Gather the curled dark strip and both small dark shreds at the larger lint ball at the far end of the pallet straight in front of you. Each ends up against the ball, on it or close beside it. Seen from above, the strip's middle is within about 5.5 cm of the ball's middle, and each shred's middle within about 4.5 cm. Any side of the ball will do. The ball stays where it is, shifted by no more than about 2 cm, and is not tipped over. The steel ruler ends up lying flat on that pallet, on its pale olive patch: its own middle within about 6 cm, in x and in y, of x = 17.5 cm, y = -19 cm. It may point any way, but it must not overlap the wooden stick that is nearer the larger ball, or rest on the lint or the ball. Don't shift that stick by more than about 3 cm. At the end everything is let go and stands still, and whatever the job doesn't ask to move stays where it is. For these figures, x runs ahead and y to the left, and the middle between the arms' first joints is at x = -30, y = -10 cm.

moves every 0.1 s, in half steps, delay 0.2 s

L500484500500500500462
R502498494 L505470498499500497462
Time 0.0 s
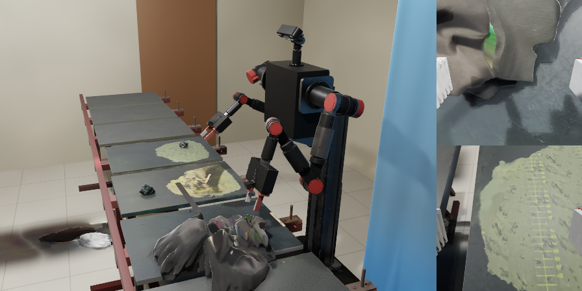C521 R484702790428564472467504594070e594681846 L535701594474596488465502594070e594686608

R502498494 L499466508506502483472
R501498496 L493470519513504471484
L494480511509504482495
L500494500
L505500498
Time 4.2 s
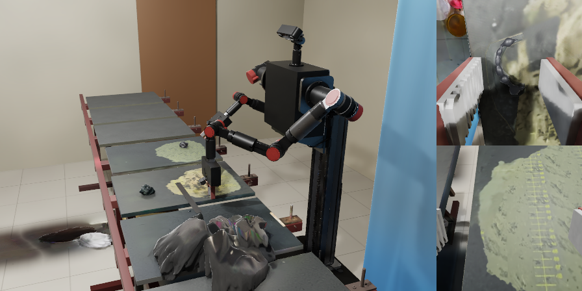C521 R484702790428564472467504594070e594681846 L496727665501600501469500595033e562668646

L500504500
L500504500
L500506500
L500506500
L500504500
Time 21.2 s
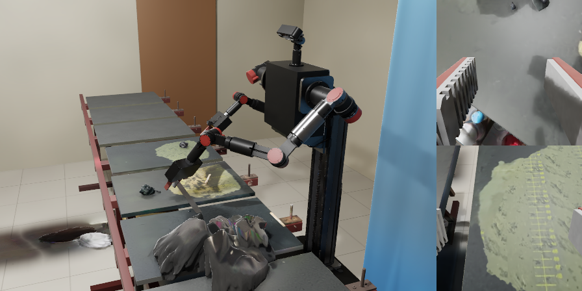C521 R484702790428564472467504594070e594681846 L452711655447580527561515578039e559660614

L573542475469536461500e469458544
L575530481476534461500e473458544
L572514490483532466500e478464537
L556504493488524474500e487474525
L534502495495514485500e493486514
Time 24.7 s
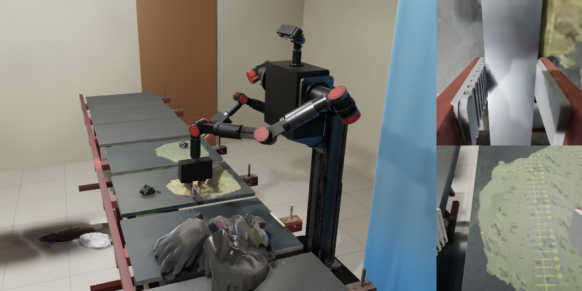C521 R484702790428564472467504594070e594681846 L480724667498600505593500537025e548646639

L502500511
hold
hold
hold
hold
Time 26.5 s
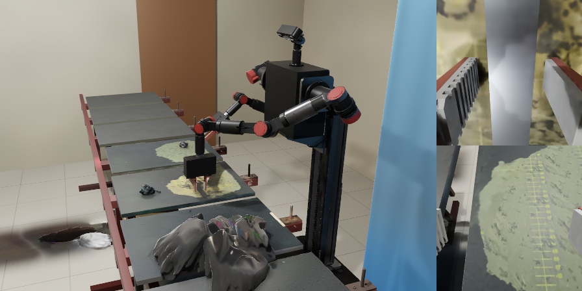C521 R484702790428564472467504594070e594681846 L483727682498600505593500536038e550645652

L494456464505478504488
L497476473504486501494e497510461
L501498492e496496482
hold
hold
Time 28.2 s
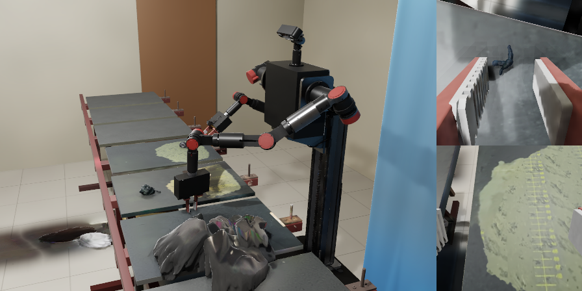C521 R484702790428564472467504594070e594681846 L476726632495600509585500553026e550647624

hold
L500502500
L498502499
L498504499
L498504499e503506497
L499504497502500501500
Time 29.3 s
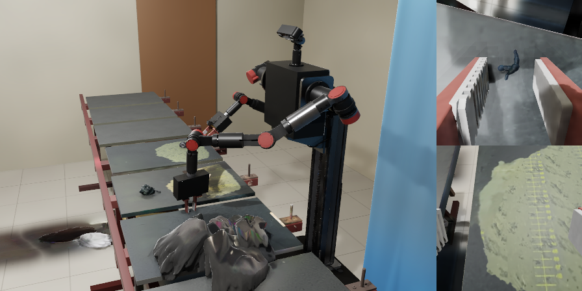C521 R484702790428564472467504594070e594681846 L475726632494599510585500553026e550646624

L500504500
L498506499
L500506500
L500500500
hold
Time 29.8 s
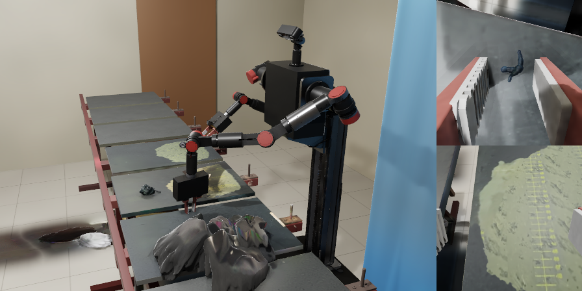C521 R484702790428564472467504594070e594681846 L475727631494599509585500553026e549645625

hold
hold
L500502500500500500474
L500502500500500500474
L500500500500500500484
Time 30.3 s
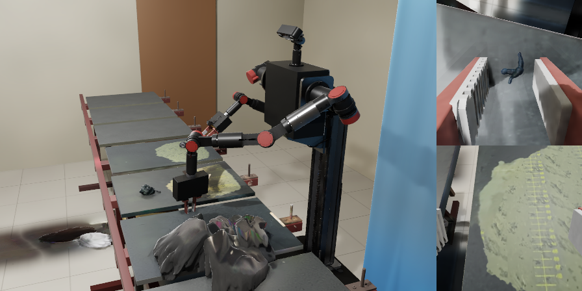C521 R484702790428564472467504594070e594681846 L475727631494599510585500553021e549646625

L500500500500500500489
L500500500500500500489
L500500500500500500489
L500484500
L500468500
L482456515507488511490
L464448527514478520490
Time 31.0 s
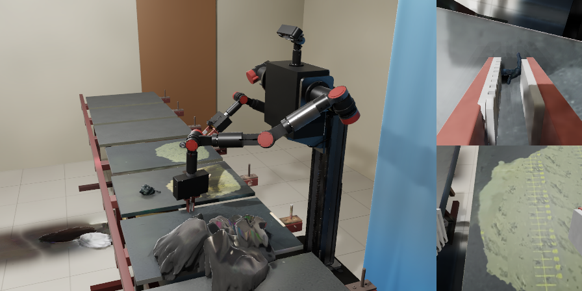C521 R484702790428564472467504594070e594681846 L475727632494599510585500552011e549646625

L482474515509488512490
hold
hold
hold
hold
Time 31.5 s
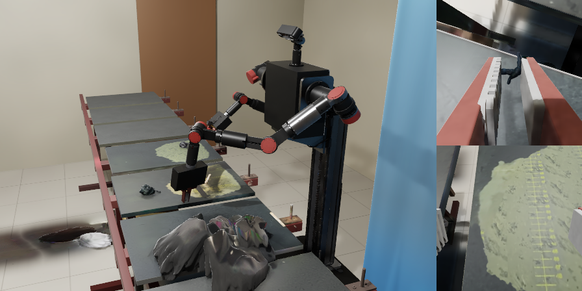C521 R484702790428564472467504594070e594681846 L470717635484598515579504561011e552651622

L492502504499496502490e498498506
L472508511501486509490e499506515
L449514522504476518490e504516525
L430516534506468525490e506522536
L420514545510462531490e510526544
L412506553515458535490e512530549
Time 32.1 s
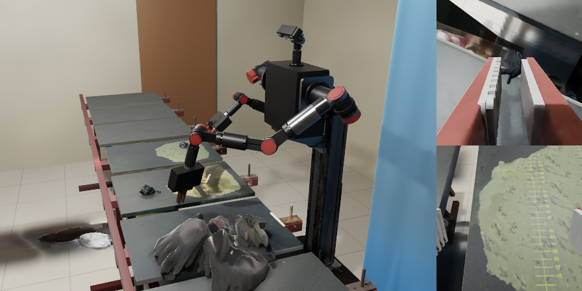C521 R484702790428564472467504594070e594681846 L462719638472595513569510571011e553654626

L415498558519460537490e514528554
L421484565522464538490e516528555
L433476567527468536490e519526552
L445472563526474533490e519522547
L459472555524480528490e517518540
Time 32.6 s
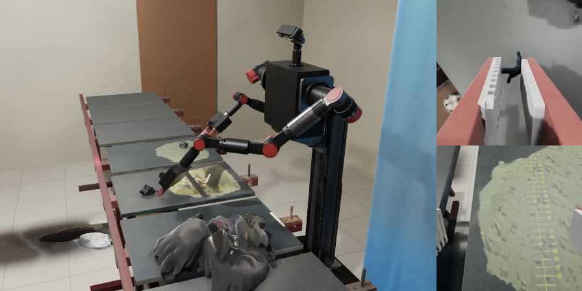C521 R484702790428564472467504594070e594681846 L439717653437577512533512594011e557661639

L473474545520488520490e512512530
L486484527512494513490e508508518
L497496509503498503490e504504506
hold
hold
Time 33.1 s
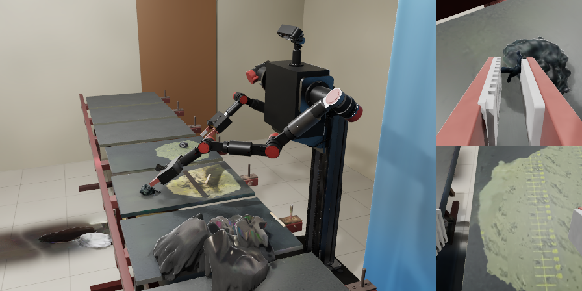C521 R484702790428564472467504594070e594681846 L431712664422561514518500598011e560665647

hold
hold
L499512502501506504490
L499522504502512507490
L497524501504512508490
L500528500504512506490
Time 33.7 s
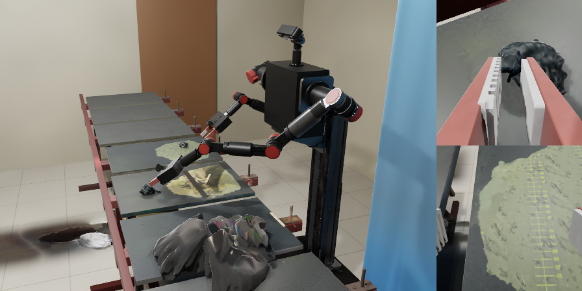C521 R484702790428564472467504594070e594681846 L430711665422560516520500598011e560665647

L501526503502512505490
L499526502502512507490
L499526502502514507490
L499524502504512506490
L496516501503506503490
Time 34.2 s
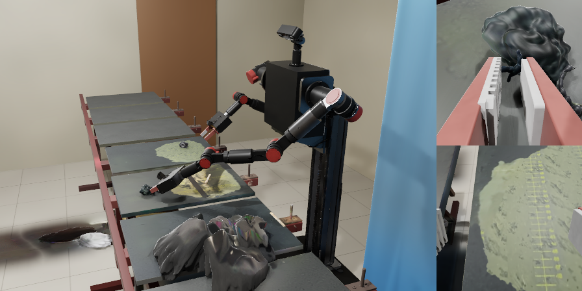C521 R484702790428564472467504594070e594681846 L431721666421554528533499594011e560665640

L491512501
L493506502500500500514
L496496501500498500507
hold
hold
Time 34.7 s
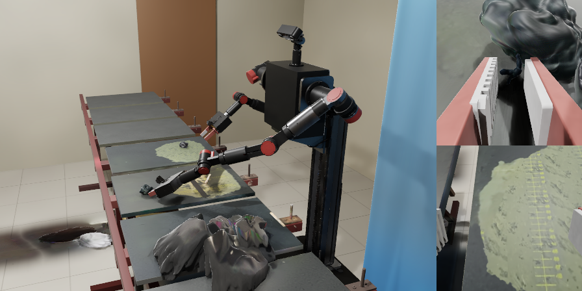C521 R484702790428564472467504594070e594681846 L429724666421552532537500593018e555658636

hold
hold
hold
L513482494
L525464490
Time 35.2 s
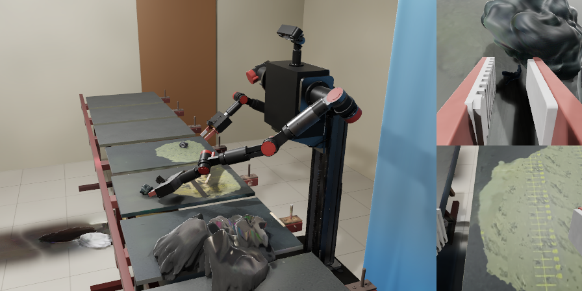C521 R484702790428564472467504594070e594681846 L429724666421552531537500593018e556660636

L538460482497500501520
L547450483500500500520
L552448479501500498511
L557446478
L533474484
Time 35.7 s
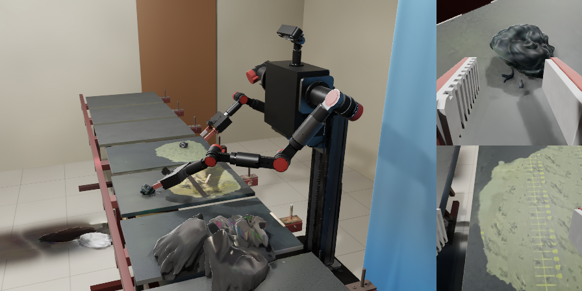C521 R484702790428564472467504594070e594681846 L437711663420551532537500593037e568674633

L508496496
hold
hold
hold
hold
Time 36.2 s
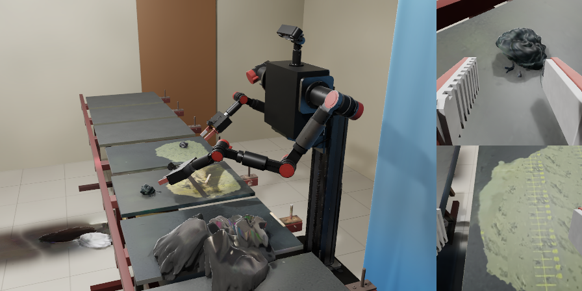C521 R484702790428564472467504594070e594681846 L443706660421552532537499593038e573679631

hold
hold
hold
hold
hold
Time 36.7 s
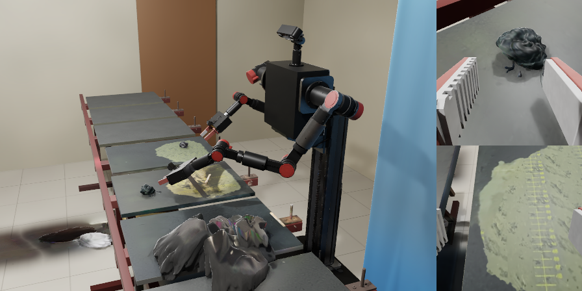C521 R484702790428564472467504594070e594681846 L443706660421552532537499593038e573679631

hold
hold
hold
hold
hold
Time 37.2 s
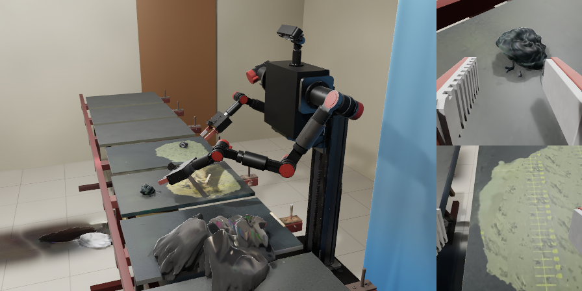C521 R484702790428564472467504594070e594681846 L443706660421552532537499593038e573679631

done
